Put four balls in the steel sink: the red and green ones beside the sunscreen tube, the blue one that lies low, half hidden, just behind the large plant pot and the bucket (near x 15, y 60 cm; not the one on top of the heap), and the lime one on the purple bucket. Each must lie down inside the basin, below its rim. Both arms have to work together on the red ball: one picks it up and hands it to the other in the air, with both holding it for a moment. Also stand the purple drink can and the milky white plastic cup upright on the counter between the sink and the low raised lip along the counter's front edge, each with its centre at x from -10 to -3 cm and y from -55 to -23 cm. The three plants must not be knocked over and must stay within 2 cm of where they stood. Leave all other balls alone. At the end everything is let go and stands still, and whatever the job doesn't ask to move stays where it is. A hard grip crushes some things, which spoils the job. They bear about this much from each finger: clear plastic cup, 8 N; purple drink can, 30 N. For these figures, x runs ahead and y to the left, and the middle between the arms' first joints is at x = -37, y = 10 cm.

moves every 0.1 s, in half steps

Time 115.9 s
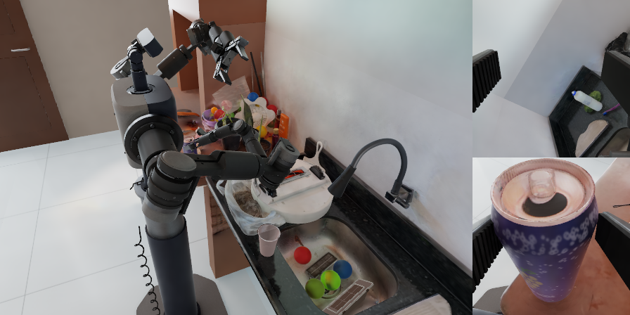C535 R439695564429555544553500585065e527653450 L499568453525511404445583495072e454572612

R502470501
R504472502
R504482502
R502494501
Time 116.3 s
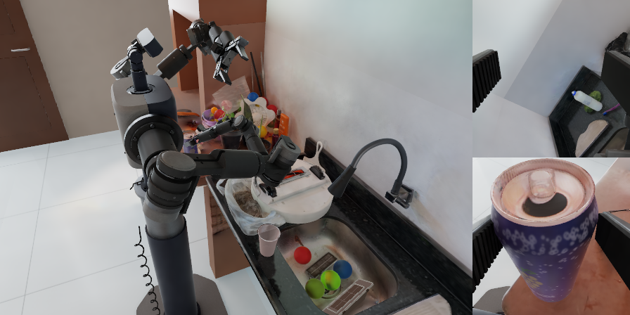C535 R440691564430555545553499585065e528651450 L499568453525511404445583495072e454572612

hold
hold
R513496495e507498494
R553486481504496495500e523488475
R608470461508492486500e544472451
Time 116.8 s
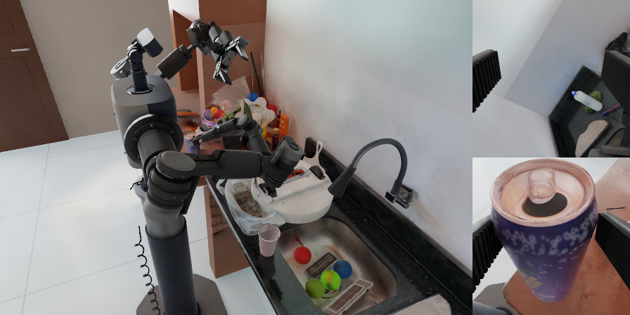C535 R447689560430556543550496586065e531648446 L499568453525511404445583495072e454572612

R656446438512490481500e562454424
R688418414516486477500e572438400
R706394387521484472500e572424381
R707366364527482468500e564414362
